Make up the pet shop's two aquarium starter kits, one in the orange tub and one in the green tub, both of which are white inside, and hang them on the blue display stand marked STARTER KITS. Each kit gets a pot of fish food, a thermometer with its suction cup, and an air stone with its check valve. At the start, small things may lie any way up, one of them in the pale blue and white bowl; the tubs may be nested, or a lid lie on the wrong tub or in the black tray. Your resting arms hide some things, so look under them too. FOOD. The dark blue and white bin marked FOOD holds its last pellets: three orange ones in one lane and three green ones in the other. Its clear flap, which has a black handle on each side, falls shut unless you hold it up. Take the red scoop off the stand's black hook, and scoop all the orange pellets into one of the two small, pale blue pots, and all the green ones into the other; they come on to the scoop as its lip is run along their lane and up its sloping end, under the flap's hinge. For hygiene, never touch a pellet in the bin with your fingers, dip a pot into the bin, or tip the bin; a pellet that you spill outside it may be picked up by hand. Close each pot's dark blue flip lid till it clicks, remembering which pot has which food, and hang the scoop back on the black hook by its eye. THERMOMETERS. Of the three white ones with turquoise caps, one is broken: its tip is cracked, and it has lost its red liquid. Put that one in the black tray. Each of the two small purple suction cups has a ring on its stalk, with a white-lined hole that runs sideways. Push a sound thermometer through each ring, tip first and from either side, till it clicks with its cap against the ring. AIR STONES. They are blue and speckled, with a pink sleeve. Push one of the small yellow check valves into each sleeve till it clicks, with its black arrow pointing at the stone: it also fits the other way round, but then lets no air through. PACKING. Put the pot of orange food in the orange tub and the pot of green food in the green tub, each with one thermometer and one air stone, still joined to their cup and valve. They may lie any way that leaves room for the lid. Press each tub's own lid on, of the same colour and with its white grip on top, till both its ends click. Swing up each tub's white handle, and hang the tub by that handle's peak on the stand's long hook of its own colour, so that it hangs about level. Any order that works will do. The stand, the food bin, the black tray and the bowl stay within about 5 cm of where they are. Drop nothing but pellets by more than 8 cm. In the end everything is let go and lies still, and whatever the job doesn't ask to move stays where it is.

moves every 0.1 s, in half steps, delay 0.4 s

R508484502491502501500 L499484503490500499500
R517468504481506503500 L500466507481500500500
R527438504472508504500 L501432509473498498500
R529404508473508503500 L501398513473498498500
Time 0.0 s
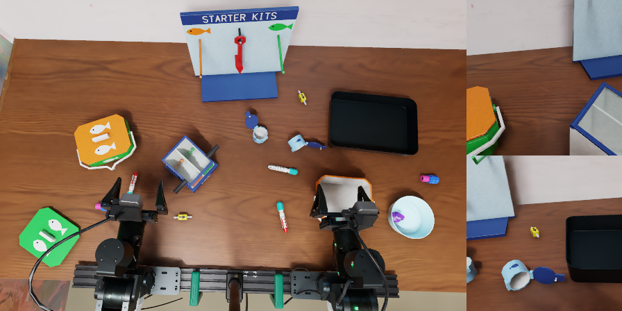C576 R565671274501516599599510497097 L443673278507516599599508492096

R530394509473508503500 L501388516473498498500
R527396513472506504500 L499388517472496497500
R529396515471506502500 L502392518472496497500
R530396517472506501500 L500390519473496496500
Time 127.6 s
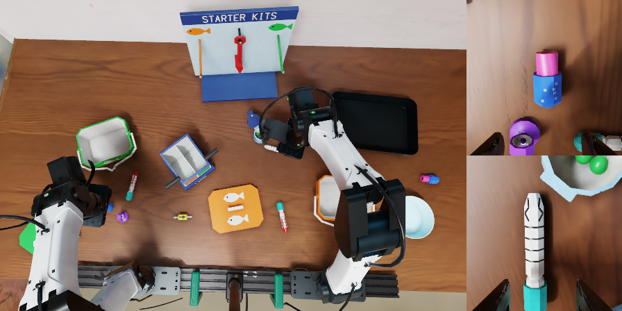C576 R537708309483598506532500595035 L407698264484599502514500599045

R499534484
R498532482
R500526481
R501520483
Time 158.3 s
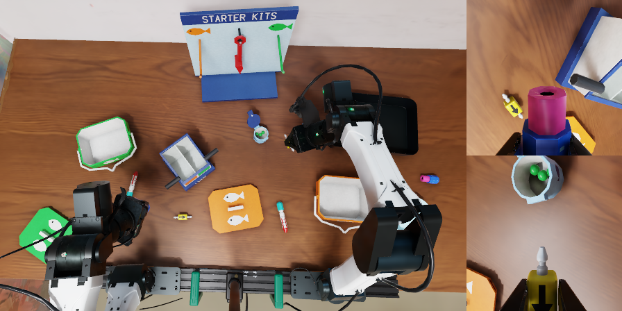C576 R538690308452587508585544530015 L444677262519591537539458582023

R438448445486500530490 L562444503519514478490
R432448442486500533490 L569442503519516478490
R420442435482500535490 L581436500523520476490
R436446444484500531490 L563446498518514479490
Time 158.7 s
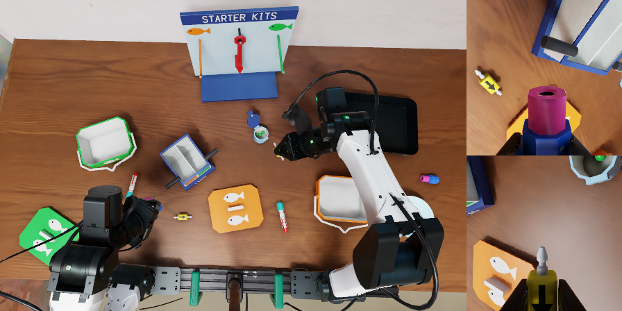C576 R530686301443582503580554527015 L452674262528587541542450576023

R435444454484502531490 L557448497516512480490
R431444456484502534490 L557450497517512482490
R419440452482500535490 L563450495519516481490
R436446456484500531490 L547460496514510484490
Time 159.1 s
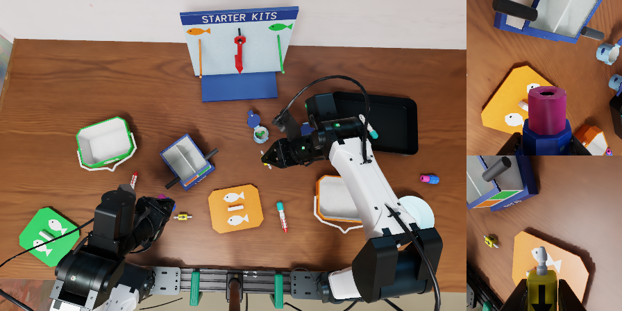C576 R521681294434575497573565523015 L461669263538580546545440566023

R435444461482500531490 L546466494513510487490
R430442464480500532490 L553468494515512486490
R419438462479500535490 L561468492516516485490
R437448462481500529490 L544480491510510489490
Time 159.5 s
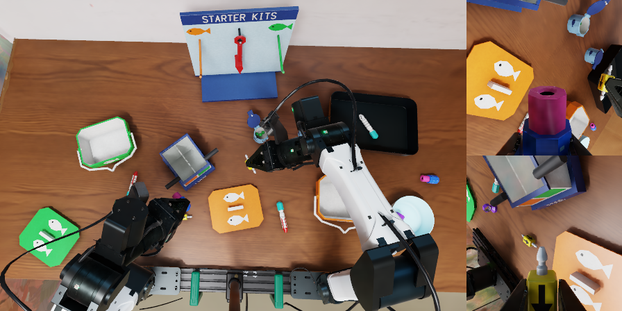C576 R509675290424565493563576518015 L472662263551570550544429555023

R441448464475500528490 L540484491510510489490
R435446473475500528490 L543484494511510488490
R433446474475498528490 L545484492510512489490
R438456473472498523490 L531490497507510493490
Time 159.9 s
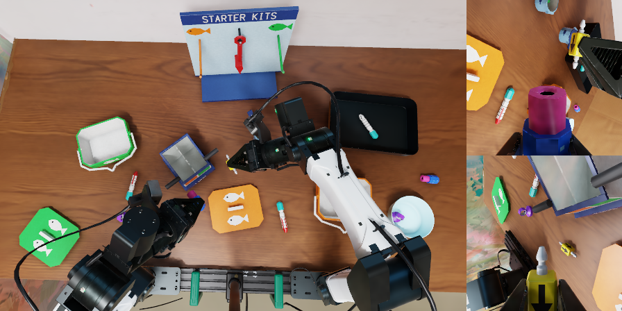C576 R497670289416554490552584515015 L481658263560561552542421545023

R450468477470498519490 L518492503506508494490
R459478481472496516490 L512496504503506498490
R475494480472496508490 L510496501502508499490
R485498476477496505490 L504496507502508499490
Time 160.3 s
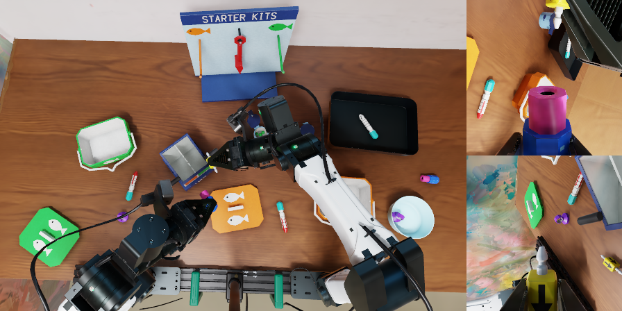C576 R487664289410543489541590512015 L487655263566554552539416538023

R489494476484496508490 L499496513503508498490
R491492475488496508490 L499496513503510498490
R496498472486494504490 L504498502503512501490
R504496469489494502490 L510496494503512501490
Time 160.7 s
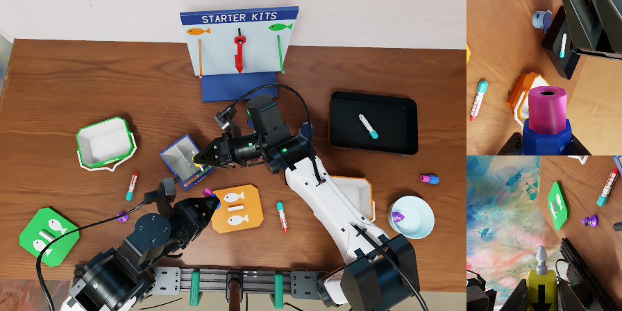C576 R479659289407534487533594505015 L489655264567552553538415536023

R507494467493494504490 L511494491502512499490
R510494463495494503490 L509494492502510499490
R513488461498496504490 L509494492502510499490
R511478462500494504490 L509494492502510499490
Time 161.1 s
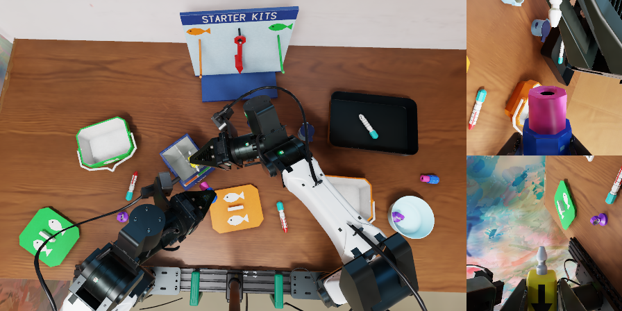C576 R477658288406531486531595500015 L487655267567551554537414536023

R508474469502494506490 L508494495502508499490
R507476474502494506490 L505494497
R507480474500494504490 L502494499
R507480474500494504490 L500492500
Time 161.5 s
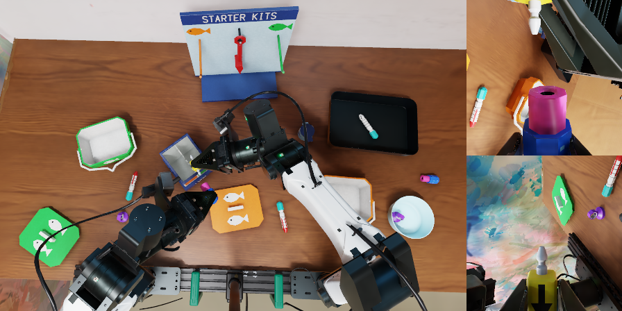C576 R478660286406531485532595497015 L487655267568551553538414535023

R505480475500494504490 L500492500
R503484479502496506490 L501494502
R502492485 L501494502
R502498492 L501494502
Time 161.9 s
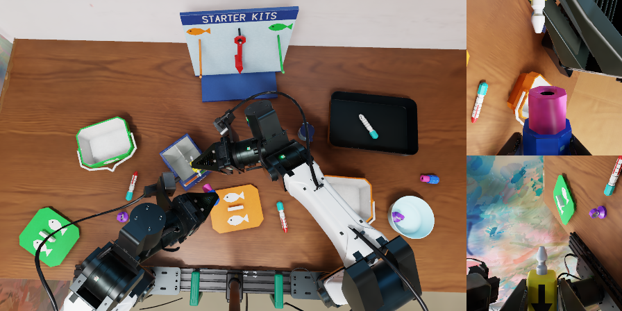C576 R478660286406531485532595497015 L488655266569551551539414534023

L501494502
L501494502
L500494500
L500494500
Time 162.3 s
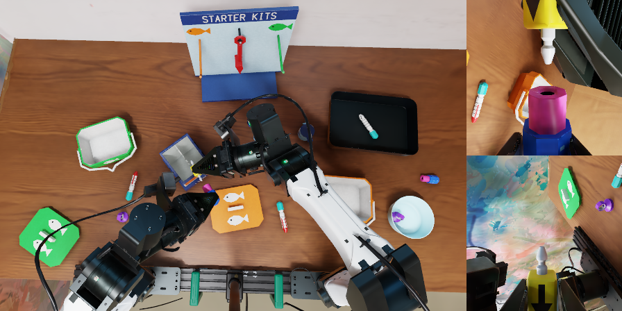C576 R478657283406529483530596498015 L488655266570551550539414534023

L501494502
L501494502
L500496500
hold
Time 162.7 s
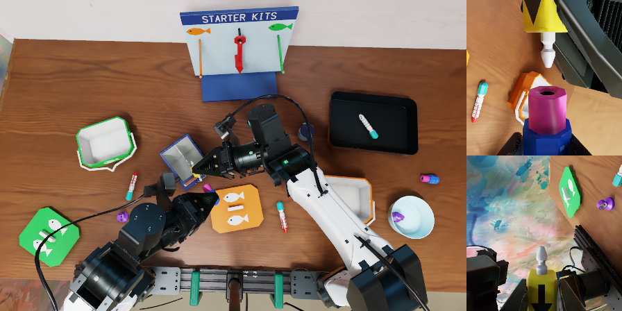C576 R478657283406529483529596498015 L488655266570551550539414534023

hold
hold
R504500502499502498490
R508500502498506497490
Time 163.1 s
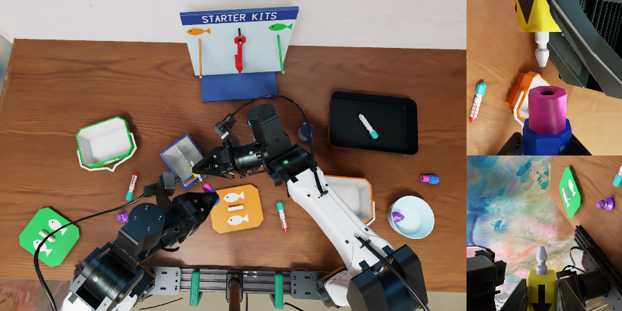C576 R479657283406528483529596498015 L488655266570551551538414533023

R512500500498508497490
R513502499497508495490
R511504502498508497490
R509506503500506496490
R508508505500506496490
R505506508500506496490
R505508508500506496490
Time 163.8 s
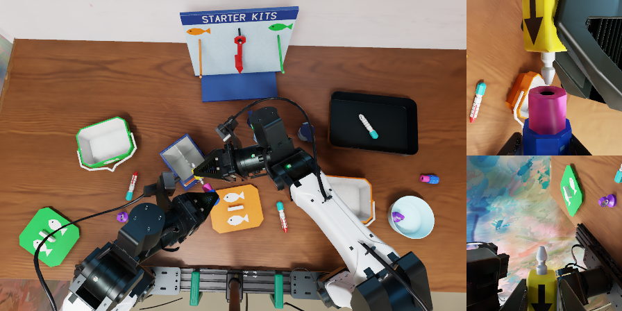C576 R480656281406528483529596497015 L488655266570551551538414533023

R504508509500506496490
R504508509500504496490
R504506507
R503504505
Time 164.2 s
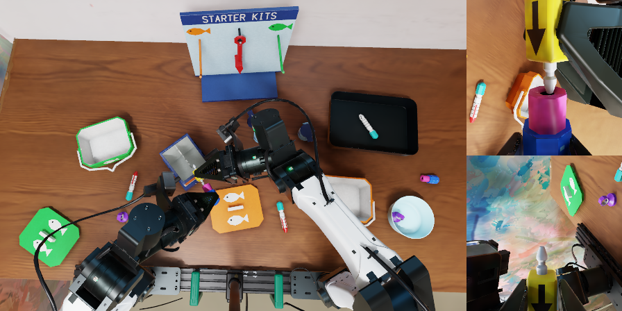C576 R480656280405528484529596497015 L488655266570551551538414533023

R500500504
R500500504
R500498504
hold
